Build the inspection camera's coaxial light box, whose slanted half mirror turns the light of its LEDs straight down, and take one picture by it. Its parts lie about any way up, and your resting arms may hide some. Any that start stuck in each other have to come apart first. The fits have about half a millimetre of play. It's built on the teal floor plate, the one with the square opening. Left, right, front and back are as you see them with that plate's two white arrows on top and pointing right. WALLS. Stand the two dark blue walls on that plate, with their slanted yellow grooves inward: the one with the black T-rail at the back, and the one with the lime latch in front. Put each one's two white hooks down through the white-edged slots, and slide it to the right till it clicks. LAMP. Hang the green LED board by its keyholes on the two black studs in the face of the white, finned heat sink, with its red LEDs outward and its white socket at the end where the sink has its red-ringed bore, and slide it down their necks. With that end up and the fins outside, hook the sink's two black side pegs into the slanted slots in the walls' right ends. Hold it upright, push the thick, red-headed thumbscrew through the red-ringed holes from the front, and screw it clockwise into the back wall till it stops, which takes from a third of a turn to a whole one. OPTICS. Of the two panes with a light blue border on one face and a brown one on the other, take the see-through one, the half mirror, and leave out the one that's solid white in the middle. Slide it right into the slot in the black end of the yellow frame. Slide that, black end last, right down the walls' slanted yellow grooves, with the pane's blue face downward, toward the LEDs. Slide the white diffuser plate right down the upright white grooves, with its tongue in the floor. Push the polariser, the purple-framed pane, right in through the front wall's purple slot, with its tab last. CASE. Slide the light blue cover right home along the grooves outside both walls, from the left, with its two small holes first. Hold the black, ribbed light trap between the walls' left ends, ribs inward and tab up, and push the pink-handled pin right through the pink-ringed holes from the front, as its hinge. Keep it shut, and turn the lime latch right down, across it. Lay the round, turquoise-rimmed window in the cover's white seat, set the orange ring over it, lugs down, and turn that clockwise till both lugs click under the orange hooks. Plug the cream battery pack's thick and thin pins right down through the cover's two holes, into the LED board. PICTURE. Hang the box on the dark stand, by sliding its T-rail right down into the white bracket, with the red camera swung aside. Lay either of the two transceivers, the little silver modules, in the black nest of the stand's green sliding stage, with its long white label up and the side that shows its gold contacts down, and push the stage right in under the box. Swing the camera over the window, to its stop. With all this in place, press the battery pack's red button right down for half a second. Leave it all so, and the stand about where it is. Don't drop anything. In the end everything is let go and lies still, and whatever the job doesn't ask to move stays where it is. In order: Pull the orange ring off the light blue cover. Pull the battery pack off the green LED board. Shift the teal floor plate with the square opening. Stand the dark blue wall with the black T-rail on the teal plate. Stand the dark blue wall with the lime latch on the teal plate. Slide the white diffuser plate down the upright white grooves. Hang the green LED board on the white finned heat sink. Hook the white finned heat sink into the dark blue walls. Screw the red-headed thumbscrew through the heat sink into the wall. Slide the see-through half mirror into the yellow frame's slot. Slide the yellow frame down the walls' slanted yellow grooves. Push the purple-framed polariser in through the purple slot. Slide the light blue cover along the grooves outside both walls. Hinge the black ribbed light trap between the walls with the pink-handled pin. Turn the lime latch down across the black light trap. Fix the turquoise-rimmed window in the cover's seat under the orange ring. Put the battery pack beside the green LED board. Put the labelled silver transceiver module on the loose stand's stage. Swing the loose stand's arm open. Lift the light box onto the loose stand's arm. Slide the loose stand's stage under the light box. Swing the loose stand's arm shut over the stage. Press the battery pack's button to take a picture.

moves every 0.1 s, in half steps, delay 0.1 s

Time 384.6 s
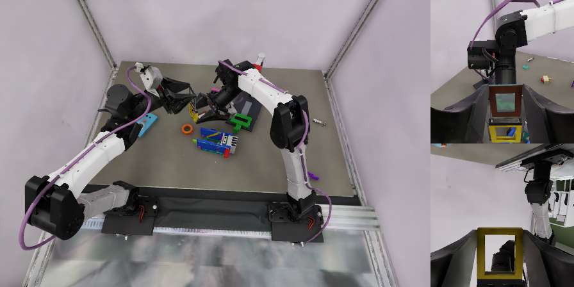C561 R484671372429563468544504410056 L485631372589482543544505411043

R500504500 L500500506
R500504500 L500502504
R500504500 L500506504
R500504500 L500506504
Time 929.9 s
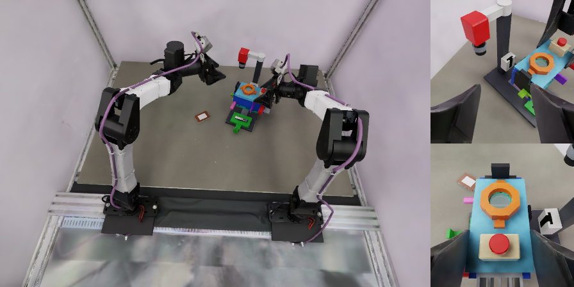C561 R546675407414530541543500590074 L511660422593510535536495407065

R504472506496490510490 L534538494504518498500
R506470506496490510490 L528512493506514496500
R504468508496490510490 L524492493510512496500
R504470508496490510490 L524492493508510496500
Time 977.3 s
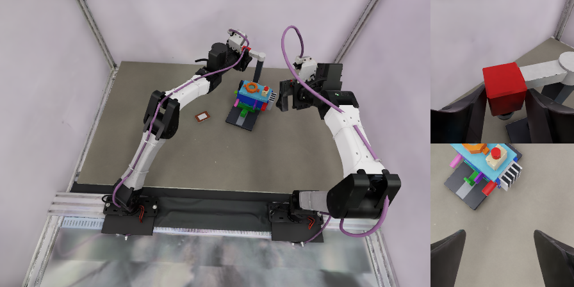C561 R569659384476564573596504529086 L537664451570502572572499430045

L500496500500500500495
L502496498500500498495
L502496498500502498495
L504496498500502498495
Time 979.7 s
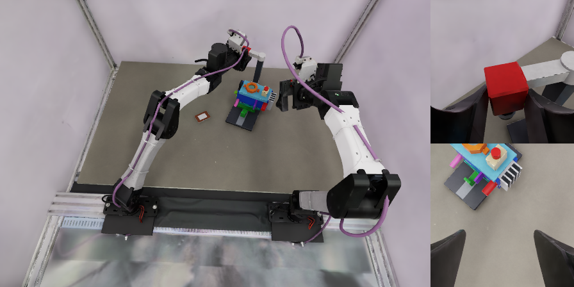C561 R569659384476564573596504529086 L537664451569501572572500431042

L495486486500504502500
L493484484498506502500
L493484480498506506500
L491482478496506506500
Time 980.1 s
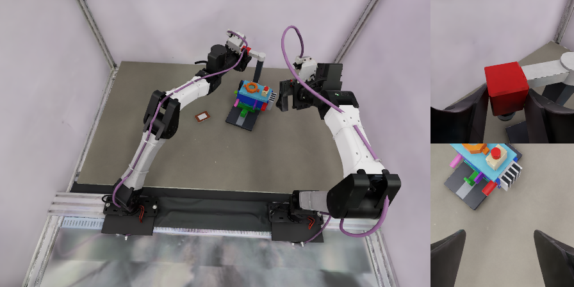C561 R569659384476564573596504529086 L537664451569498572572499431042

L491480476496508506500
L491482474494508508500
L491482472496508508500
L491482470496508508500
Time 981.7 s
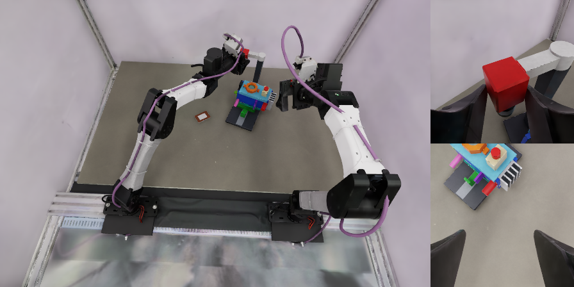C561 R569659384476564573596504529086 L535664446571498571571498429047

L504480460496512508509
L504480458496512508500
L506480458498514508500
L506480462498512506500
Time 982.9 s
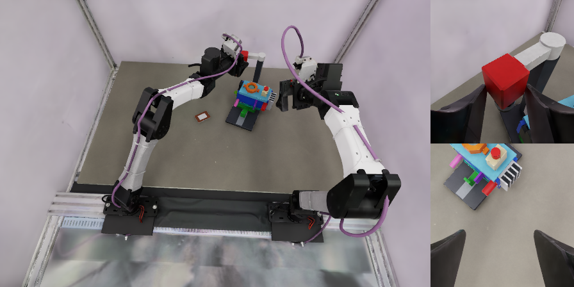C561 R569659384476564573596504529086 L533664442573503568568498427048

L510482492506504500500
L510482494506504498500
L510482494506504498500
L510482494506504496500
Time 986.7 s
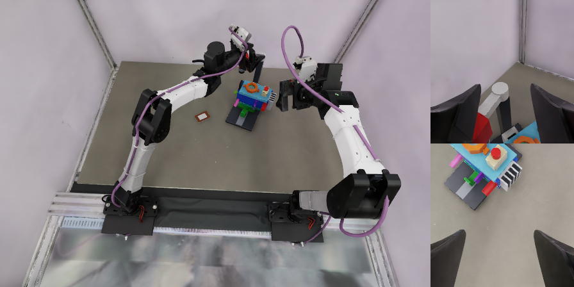C561 R569659384476564573596504529086 L544642431583483554555506417064

L437650575463470524500
L457644558465476524500
L484624533469488521500
L502592508477500517500
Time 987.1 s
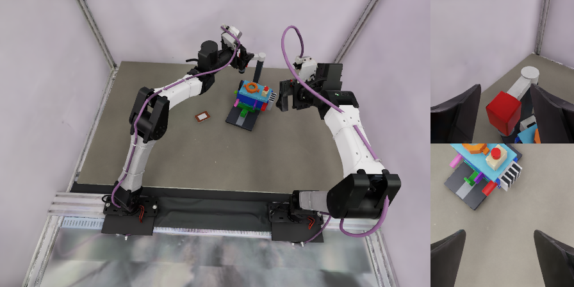C561 R569659384476564573596504529086 L534653441576493564565502424064

L506548496486506511500
L508506490496512506500
L506490492500514502500
L504486492500516502500
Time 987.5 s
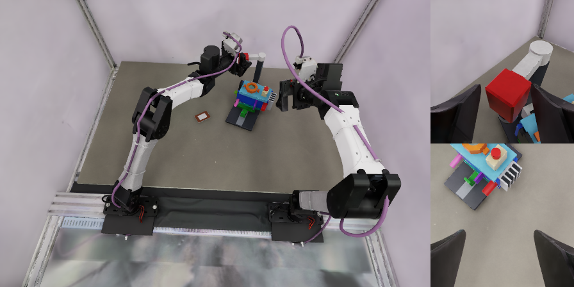C561 R569659384476564573596504529086 L535660441577499563563500423064

L502482496500516502500
L504478496502516502500
L508478494502514502500
L510482492502510502500
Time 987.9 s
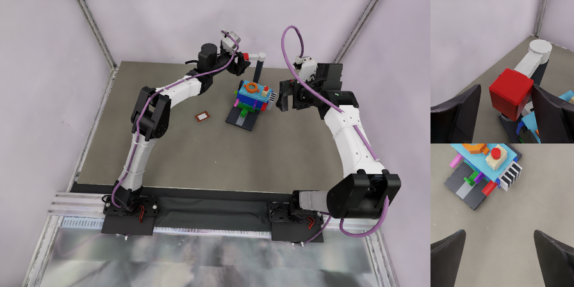C561 R569659384476564573596504529086 L534659442580499560560500420064

L510488492500508502500
L510488494500506502500
L508488494500506502500
L508488494500506502500
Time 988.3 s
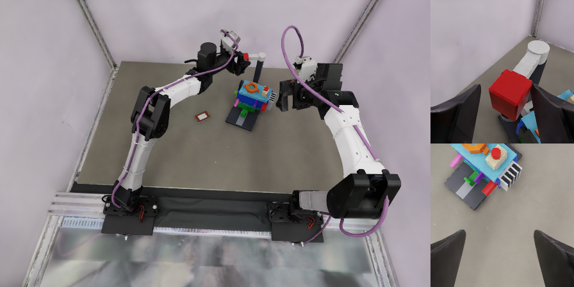C561 R569659384476564573596504529086 L534659441581500558558500419064

L508488494
L506492496
L504498498
hold
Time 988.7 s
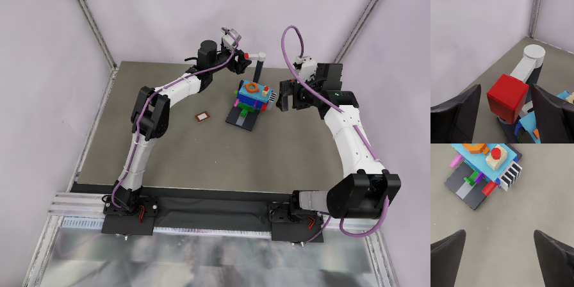C561 R569659384476564573596504529086 L535657441582500557557500418064

hold
hold
hold
hold
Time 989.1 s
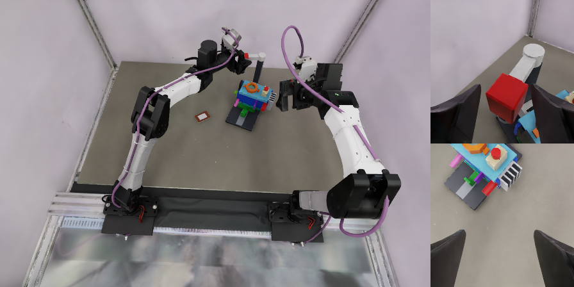C561 R569659384476564573596504529086 L535658441582500557557500418064

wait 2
L502500494502496500500
L506502490502492500500
L505504486502490500500
L505506482500488500500
L507492478502490500500
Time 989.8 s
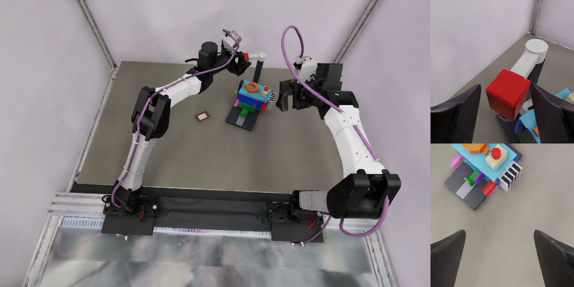C561 R569659384476564573596504529086 L535662440581503559559499419064

L505472478506490498500
L499452480510490496500
L493444482510490494500
L493436480510492492500
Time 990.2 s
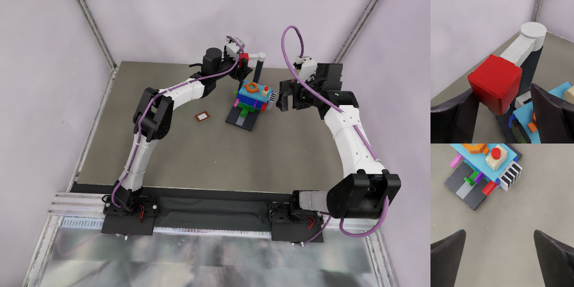C561 R569659384476564573596504529086 L536667439579507561561499421064

L493426478512492491500
L495416474514492489500
L495414472514492489500
L497412470514494489500
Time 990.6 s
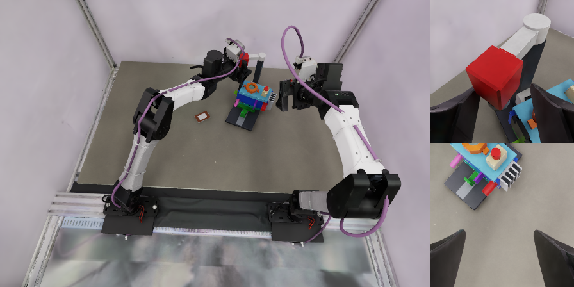C561 R569659384476564573596504529086 L535668438577508564564499423064

L499412470514494489500
L501412470514494489500
L502414468514494489500
L504416466514496489500
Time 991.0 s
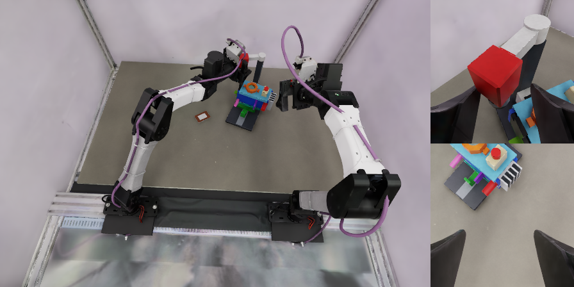C561 R569659384476564573596504529086 L535668437574509567567499426064

L506416464514496489500
L506416462516496489500
L508416462515496487500
L510416459515496487500
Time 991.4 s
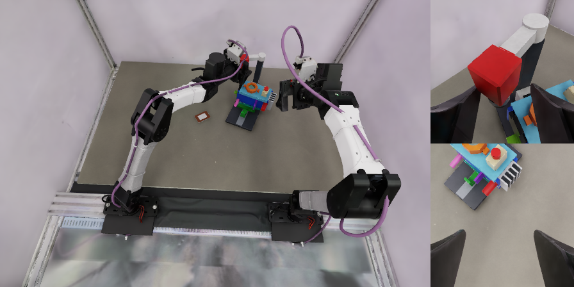C561 R569659384476564573596504529086 L535668436571509570570500429064

L510416461515498487500
L512416459513498487500
L514416457513498487500
L514416457513498487500
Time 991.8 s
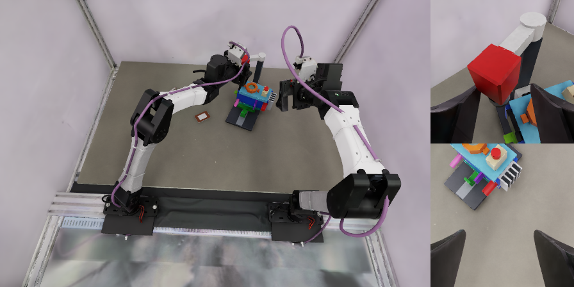C561 R569659384476564573596504529086 L535668434568509572573500431064

L516416455513498487500
L518416455515500487500
L520416455515500487500
L520416453515500487500
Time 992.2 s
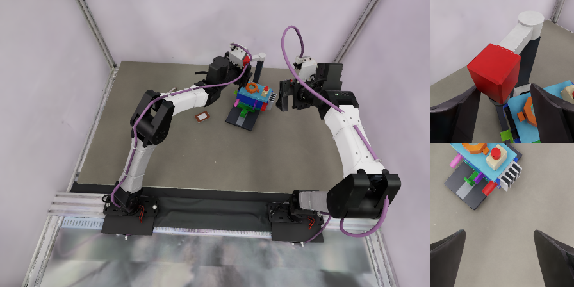C561 R569659384476564573596504529086 L535668433565509575575501434064

L522416453513500485500
L524416451513500485500
L526416451513502485500
L528416449513502485500
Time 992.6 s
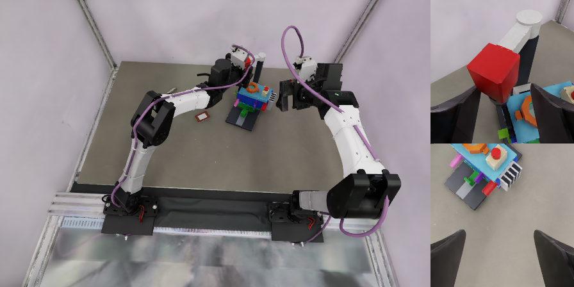C561 R569659384476564573596504529086 L535668432561510579579502438064

L530416447513504485500
L532416446513504485500
L534418446513504485500
L537418444513504485500
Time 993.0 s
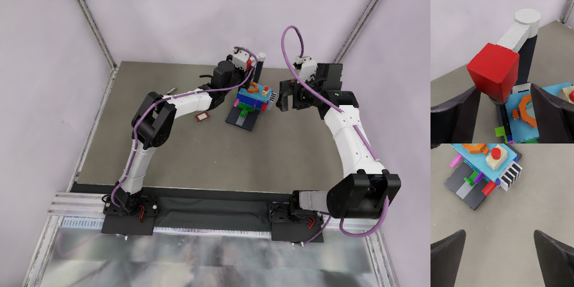C561 R569659384476564573596504529086 L536668431558510581581503442064

L539418442515506485500
L541420442513506483500
L543420442513508483500
L545420442513508483500
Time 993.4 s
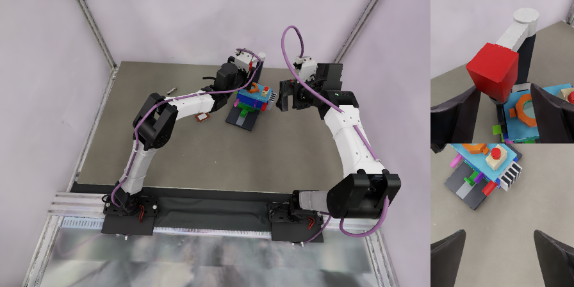C561 R569659384476564573596504529086 L537668429553510584584504447064

L547420442513510483500
L549420442513510483500
L551422442513510483500
L553422443513510483500
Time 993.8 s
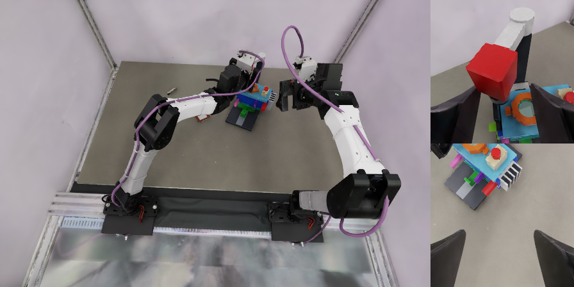C561 R569659384476564573596504529086 L538668428550510586586505449064

L555422445513510483500
L554424449513508483500
L554424453513508481500
L544428462513506483500
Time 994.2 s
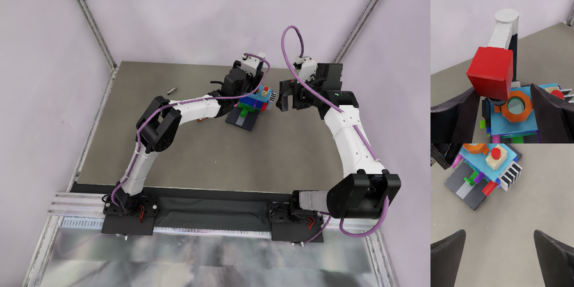C561 R569659384476564573596504529086 L542666423550508586586505449064

L529438475511506483500
L517446483509504486500
L511450487509502486500
L512450489509502488500
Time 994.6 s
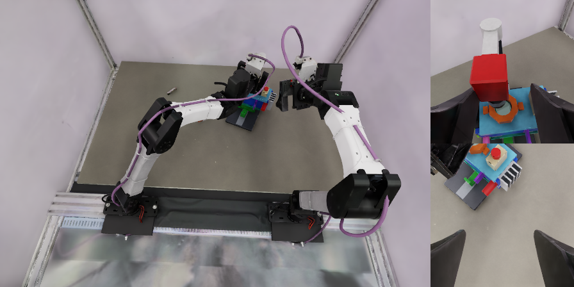C561 R569659384476564573596504529086 L545664421551507585585504448064

L512450489509502488500
L512454489507502488500
L510460490508504490500
L508464490506504492500
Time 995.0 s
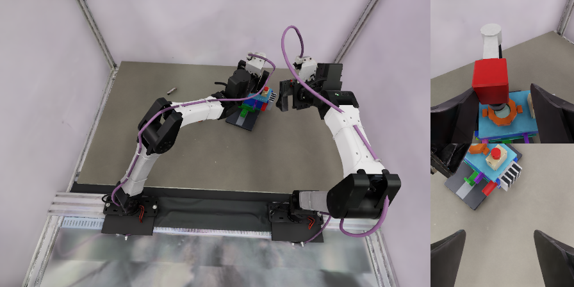C561 R569659384476564573596504529086 L545662421551504586586503449064

L508470492504504494500
L506476492502504496500
L504478494
L502482494
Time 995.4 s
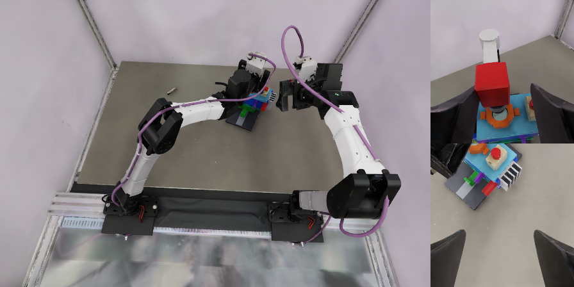C561 R569659384476564573596504529086 L546660421552502586586502448064

L500484496
L500484496
L500484496
L500484496
L502486496
L500486496
L500490498
L502496498
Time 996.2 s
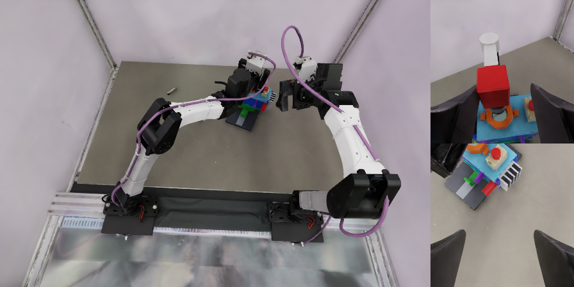C561 R569659384476564573596504529086 L546658420552501585585502448065

hold
L502504500
L502504500
L502504500
L502504500
L502504500
L502504500
L502504500
L502504500
L504504500
L504504500
L506504498
L508504498
L506504498
L506504498
L506504498
L506504498
L506504498
L506504498
L506504498
L506504498
L506504498
L506502498
L506504498
L506506498
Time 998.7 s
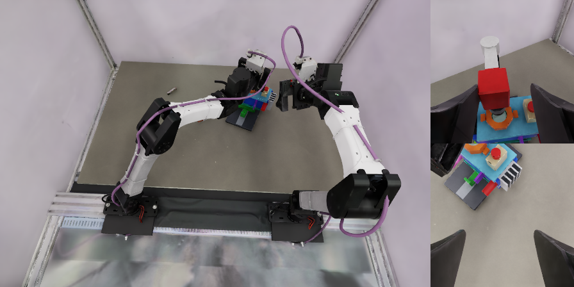C561 R569659384476564573596504529086 L546657420552500586586501448065

L506510498
L504510498
R500500500500500500460 L496510500
R500500500500500500460 L486510505
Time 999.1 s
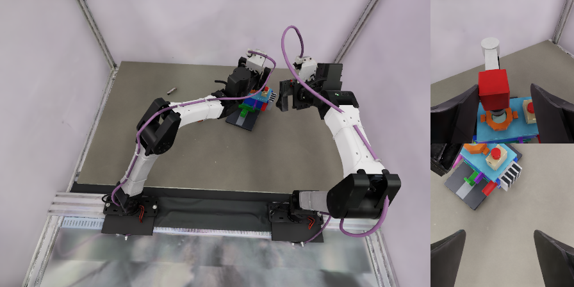C561 R569659384476564573596504529076 L546657420552500586586501448065

R500500500500500500460 L478506493
R500500500500500500460 L469502483
R500500500500500500460 L458496468
R500500500500500500472 L452494454
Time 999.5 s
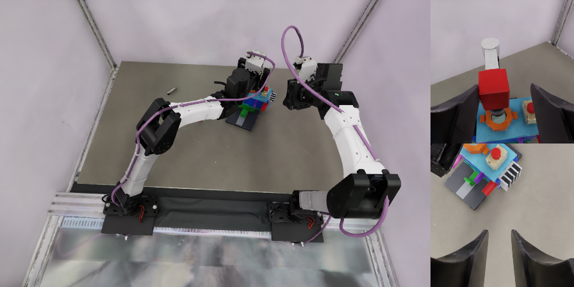C561 R569659384476564573596504529006 L545657419553498585585501447065

R500500500500500500495 L443490445496498506500
L439490443496496504500
L429500447494492506500
L406516466492484508500
